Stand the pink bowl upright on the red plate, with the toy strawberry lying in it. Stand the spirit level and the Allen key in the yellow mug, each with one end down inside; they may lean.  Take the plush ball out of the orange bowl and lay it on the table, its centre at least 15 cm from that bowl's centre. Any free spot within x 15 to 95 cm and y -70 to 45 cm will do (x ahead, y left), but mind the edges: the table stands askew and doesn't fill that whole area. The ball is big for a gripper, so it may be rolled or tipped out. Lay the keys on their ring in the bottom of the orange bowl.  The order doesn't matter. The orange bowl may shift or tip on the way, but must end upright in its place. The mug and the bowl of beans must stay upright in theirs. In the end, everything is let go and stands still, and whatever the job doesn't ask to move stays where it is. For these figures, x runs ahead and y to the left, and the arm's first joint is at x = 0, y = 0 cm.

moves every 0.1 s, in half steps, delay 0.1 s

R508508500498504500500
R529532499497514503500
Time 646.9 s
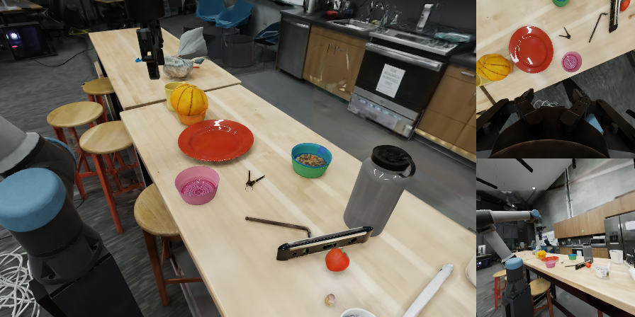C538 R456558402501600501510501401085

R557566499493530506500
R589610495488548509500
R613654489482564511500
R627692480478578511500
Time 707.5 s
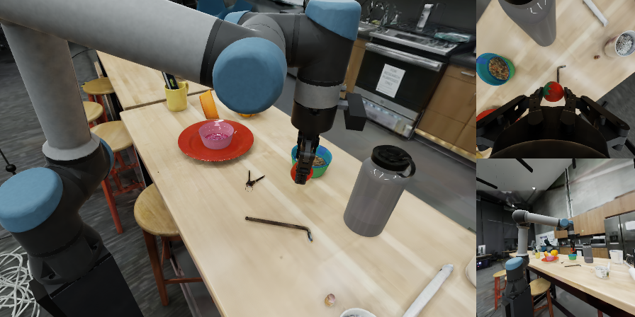C538 R536593354499600500475500403044

hold
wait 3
R497506515500496500490
R490514560500486500490
R473528626500470500490
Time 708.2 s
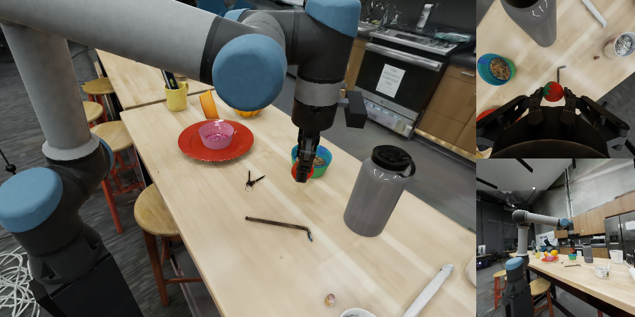C538 R536593355500600500476500403044

R448542700500452500490
R413558768500434502490
R421550725500444502490
R389558755500436502490
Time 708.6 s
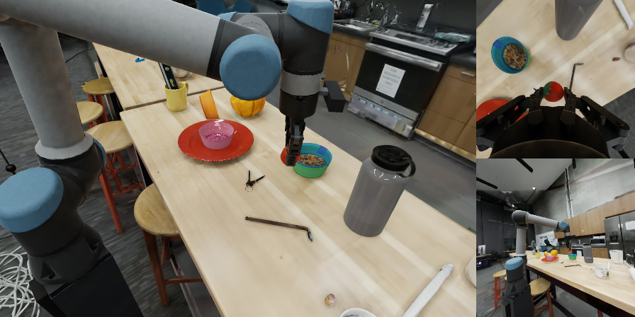C538 R532596375500600500492500400044

R409546687500452502490
R373554716500442502490
R337562735500432502490
R359552692500444502490
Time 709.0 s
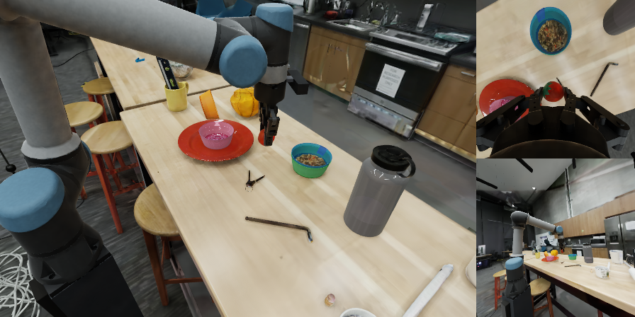C538 R520601402500600500516500401044

R332556699498438500490
R322554683498440500490
R357544640498454500490
R361542622499456502490
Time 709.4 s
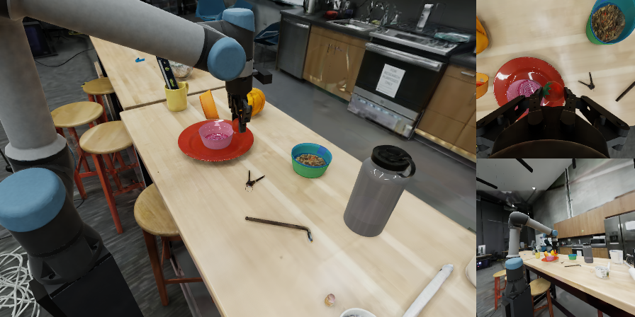C538 R501607426500600500540500408044

R390534588500466502490
R421526558500476502490
R449520535500486502490
R469514518499492502490
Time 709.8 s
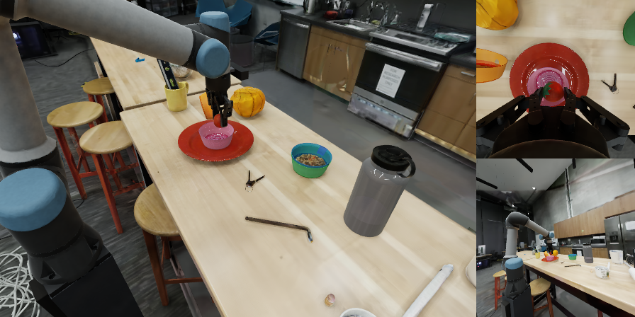C538 R488611439500600500553500415044

R483510508
R491508504
R494508501
R496506501
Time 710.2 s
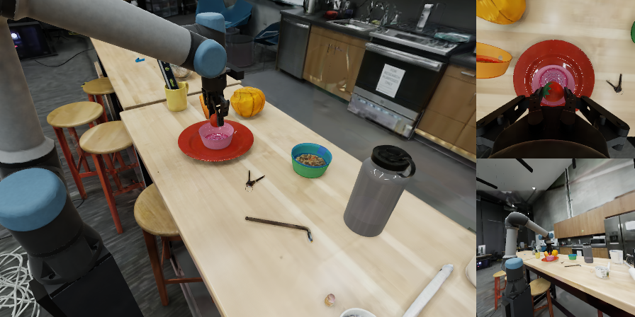C538 R485611440500600500555500417044

R498504499
hold
hold
hold
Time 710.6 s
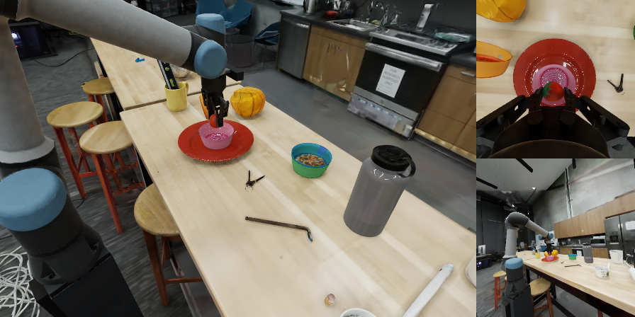C538 R485612440499600500556500417044

R502512500
R502524500
R502528500
R502536500
R502540500
R502538500
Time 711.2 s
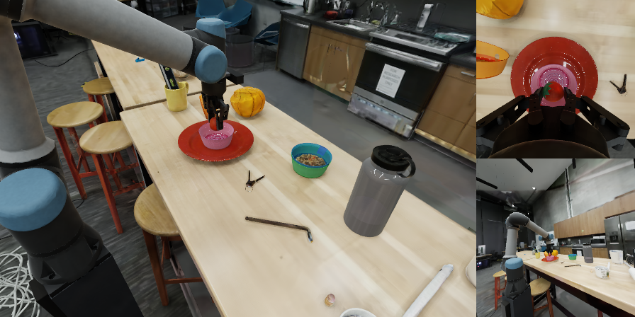C538 R485616440499600499556500417044

R502540500
R502542500
R502538501
R502534501
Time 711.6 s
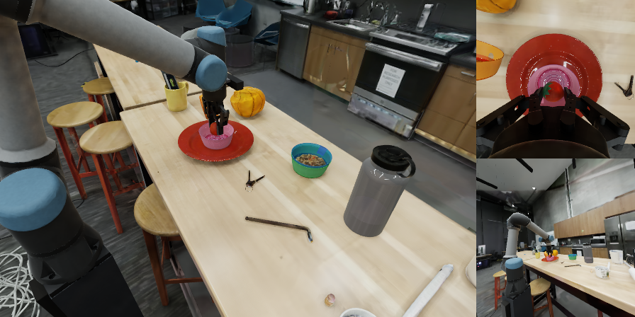C538 R485621440499600499556500417044

R502530500
R502524500
R502518500
R502512500
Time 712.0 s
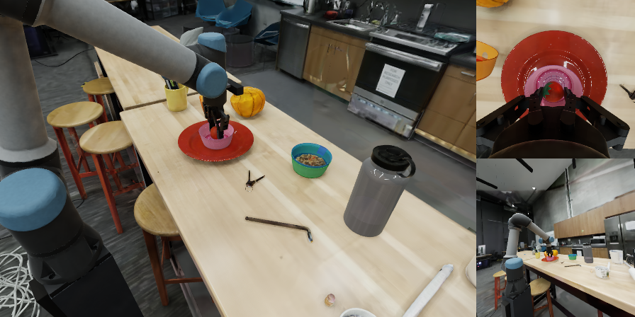C538 R485624440499600499556500417044

R502506500
R502504500501500498514
R502502500501500498510
R502500500502500500510
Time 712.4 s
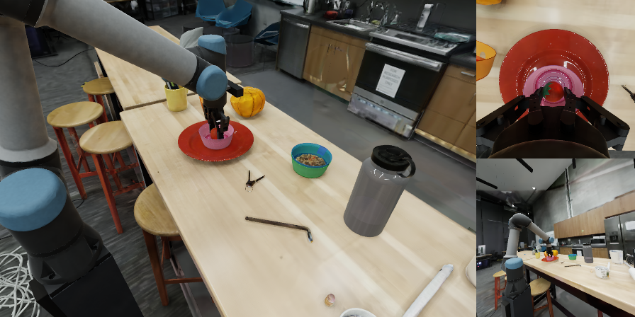C538 R485625440499600500556500417044

R502500500500500500510
R502498500500500500509
hold
hold
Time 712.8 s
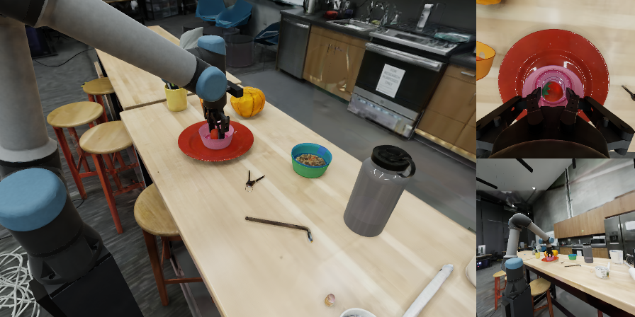C538 R485625440499600500556500417054

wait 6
R500480500
R500464500
R499436502500502500500
R499416506500504500500
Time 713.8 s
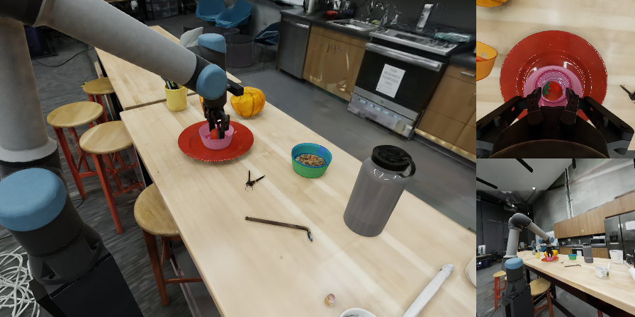C538 R485623440499600500556500417053

R499412513500508500486
R498414519500514500486
R496436517500512500486
R497458515500508500490
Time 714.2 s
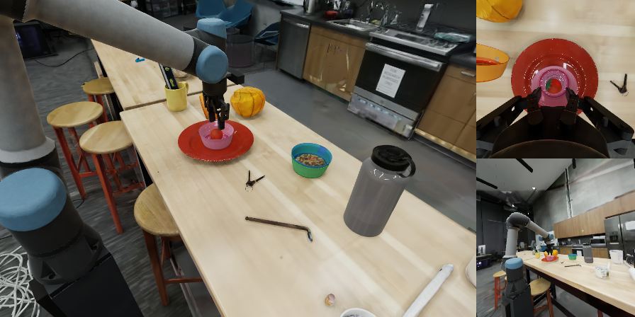C538 R485614441499600500553500415048

R496476509
R498488507
R497494505
R497496503
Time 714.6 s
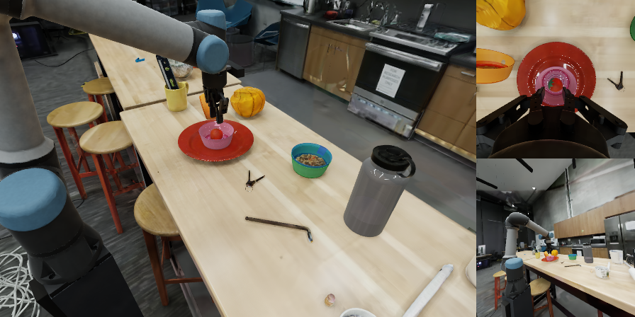C538 R485610442499600500551500414039

hold
hold
hold
hold
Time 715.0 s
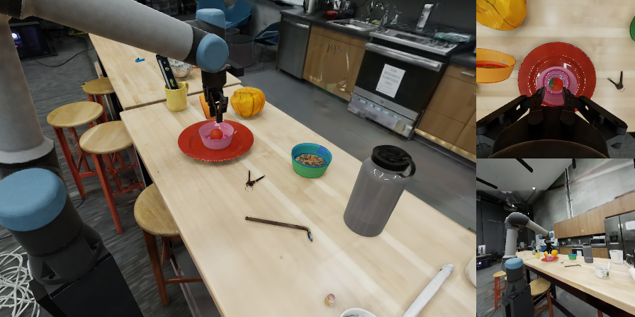C538 R485609443499600500551500414039

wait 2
R503498512500502500500
R509488545500508500500
R515474595500516500500
R515460649500524500500
R510452695500532500500
R496448723500536500500
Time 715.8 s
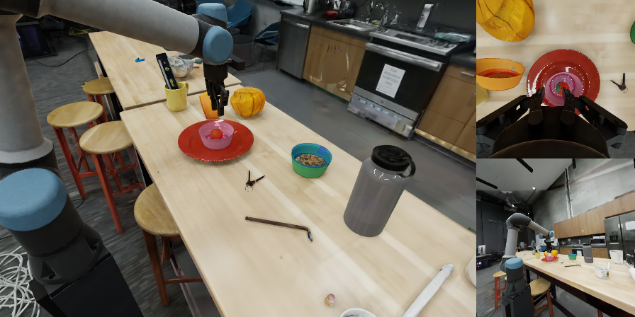C538 R487605455500600500545500411039

R484454730500536500500
R473462710500532500500
R471474668500526500500
R476486613500518500500
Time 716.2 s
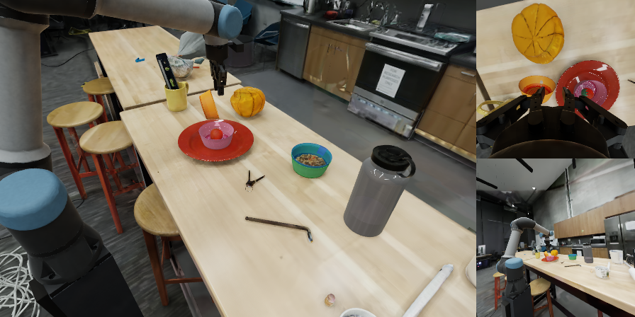C538 R485599481500600500531500405039

R483494566498510500500
R491500533
R496504515
R499506506
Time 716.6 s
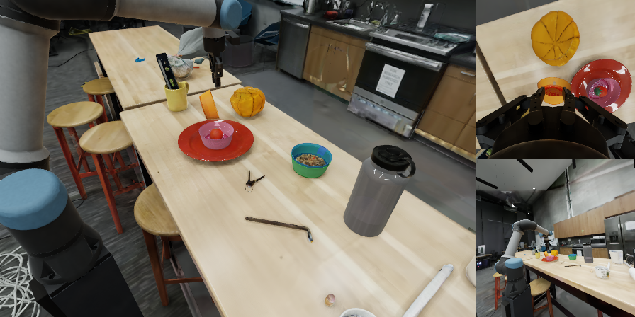C538 R483598489500600500528500404039

R501506504
R500506502
R502504500
hold
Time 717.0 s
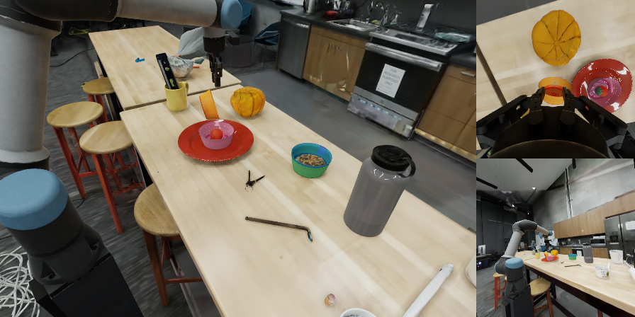C538 R483598490500600500527500404039

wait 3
R500512500
R500524500
R500526500
R500534498
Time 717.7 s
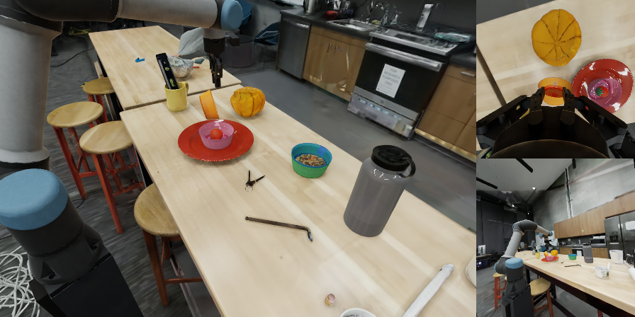C538 R483599490500600500527500404039

R500540498
R500536498
R493536496
R486536495
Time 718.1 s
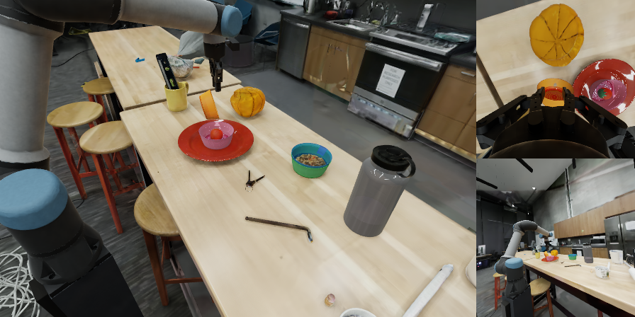C538 R483603490500600500527500404039

R473528492
R465520490
R467510490
R462502489
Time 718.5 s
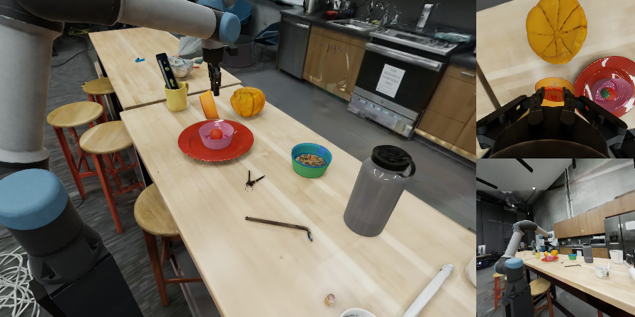C538 R481607489500600499527500404039

R458498489
R465496490
R463492490
R460488489
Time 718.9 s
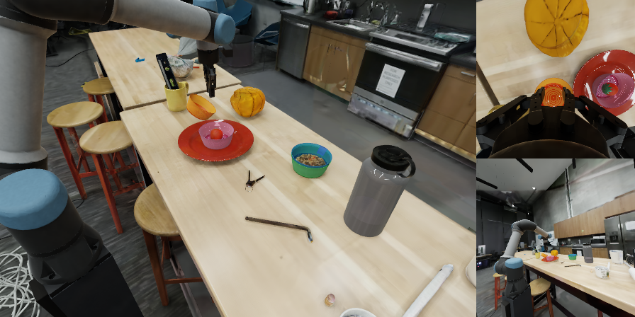C538 R476608488499600499527499404039

R467488491
R469478493
R472468494
R477458489
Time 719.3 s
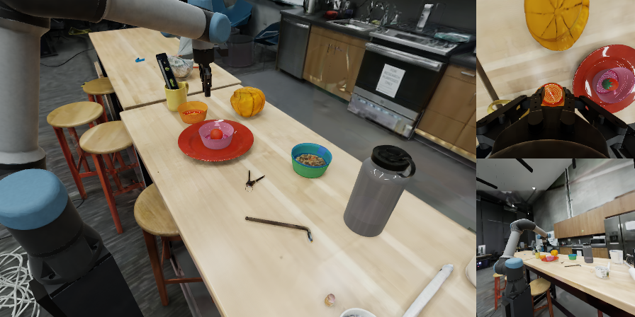C538 R473606487500600499527499404039

R480450486502496500500
R493442471502490500500
R504436456502484500500
R507448461502484500500
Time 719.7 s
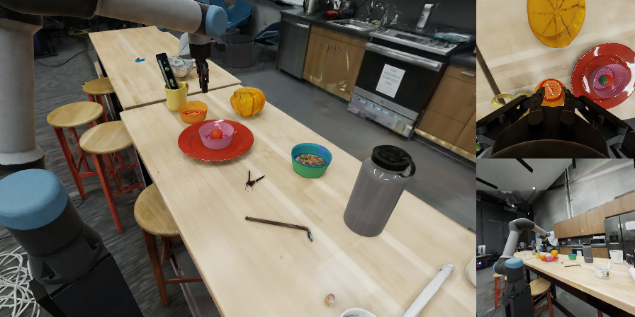C538 R471601485500600499529500404039

R507462469500488500500
R504478481500494500500
R502488489
R501492494
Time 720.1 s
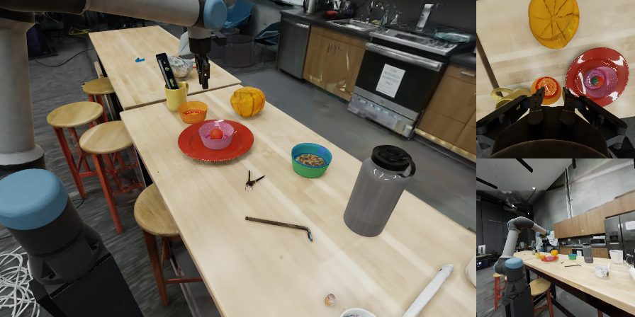C538 R472597481500600500534500406039

R501494496
R499496496
R500496498
hold
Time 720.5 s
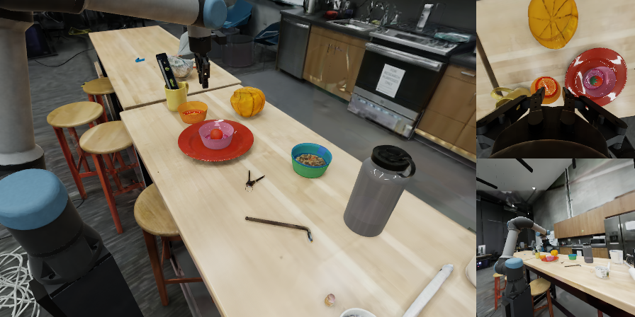C538 R472596481500600500534500406039

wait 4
R503504497500498502500
R513506487500496502500
R530512472500492500500
R548518453500486500500
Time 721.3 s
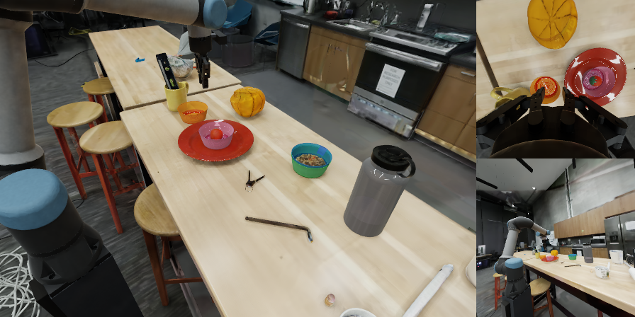C538 R472596480499600500535500406039

R568524432500482500500
R585532409500476500500
R600538387500472500500
R610544366500468500500
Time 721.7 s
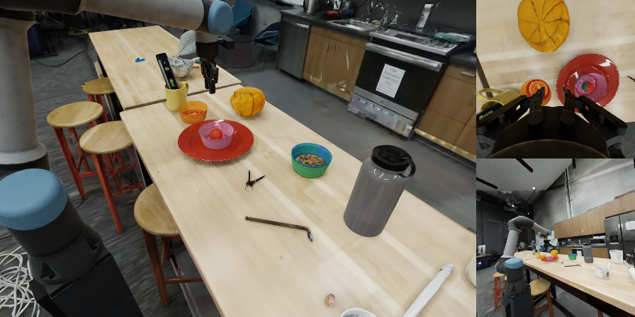C538 R480599473499600500541500409039

R614548349500464500500
R614552333502460500500
R611556319502458500500
R601558307502456500500
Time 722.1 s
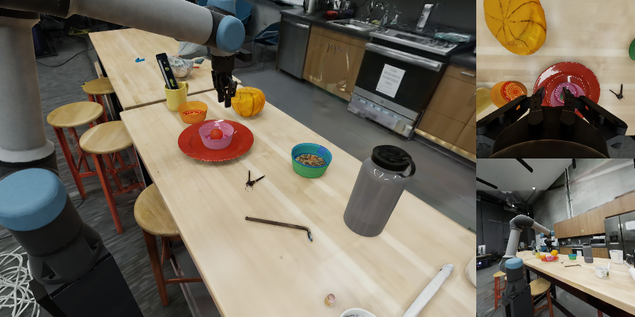C538 R495605453499600500555500417039

R591560299500456500500
R580560295500456500500
R566560297500456500500
R552558300500456500500
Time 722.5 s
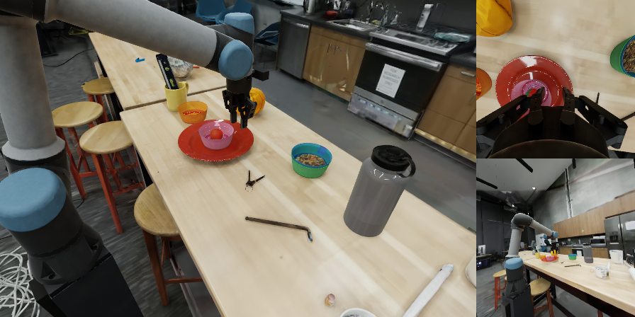C538 R505611432499600500568500427039

R540556307500458500500
R528552316500460500500
R516550329500462500500
R508544346500466500500
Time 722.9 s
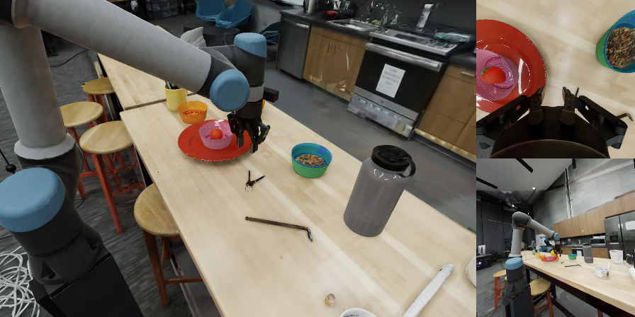C538 R510618409499600500580501440039

R502540366500468498500
R497534387500474498500
R497528410500478498500
R497520435500484500500
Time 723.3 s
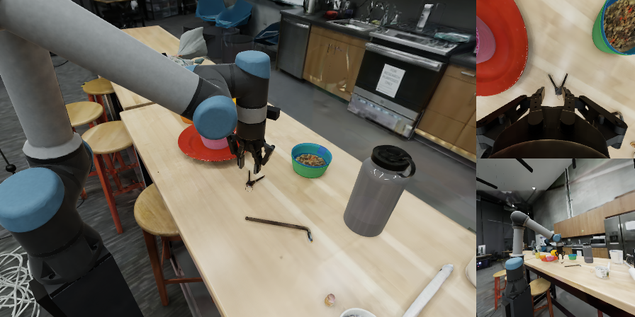C538 R511624390499600499588500452039

R496512458500490500500
R498506476500494500500
R499504488
R501502494
